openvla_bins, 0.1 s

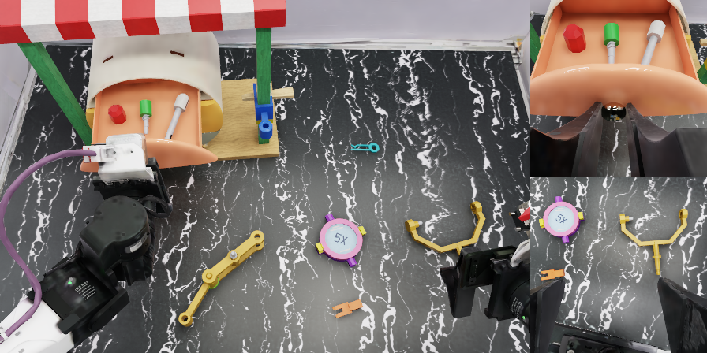R 292 119 631, -15 -47 87, 98 -16 8, 89. L -182 -18 704, -9 -82 57, 100 -8 4, 22. Camera 853, 0 -44 -90

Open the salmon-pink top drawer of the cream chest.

128 128 128 128 128 128 255 128 130 127 128 128 128 0
